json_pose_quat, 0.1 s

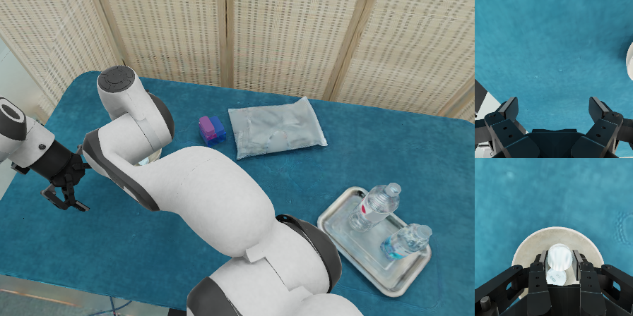R 564 394 59, 16 18 -97, 44 -89 -10, 30. L 369 407 129, -8 -52 -85, 99 -14 0, 85. Camera 158 12 796, 49 12 -86, 24 -97 0
{"right": {"position": [0.564, 0.394, 0.059], "rotation": [0.073, -0.968, -0.219, -0.097], "gripper": 0.030}, "left": {"position": [0.369, 0.407, 0.129], "rotation": [0.178, 0.727, 0.629, -0.210], "gripper": 0.085}}

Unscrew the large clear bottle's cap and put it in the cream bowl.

{"right": {"position": [0.564, 0.395, 0.049], "rotation": [0.072, -0.968, -0.219, -0.099], "gripper": 0.004}, "left": {"rotation": [0.179, 0.726, 0.630, -0.209]}}
